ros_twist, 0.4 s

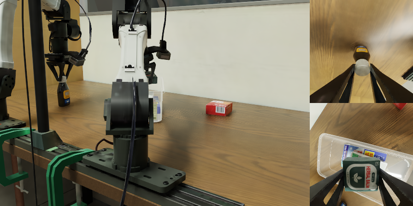R 450 71 117, 36 -2 -93, -60 -77 -22, 62. L 303 357 109, 1 0 -100, -96 -29 -1, 30. Camera -391 -601 271, 78 59 -22, 60 -80 0

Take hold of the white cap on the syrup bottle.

right_twist: {linear: {x: 0.004, y: 0.003, z: -0.047}, angular: {x: -0.02, y: 0.02, z: -0.01}}
right_gripper: {position: 0.048}
left_twist: {linear: {x: 0.016, y: 0.006, z: 0.070}, angular: {x: 0.01, y: -0.06, z: 0.55}}
left_gripper: {position: 0.016}
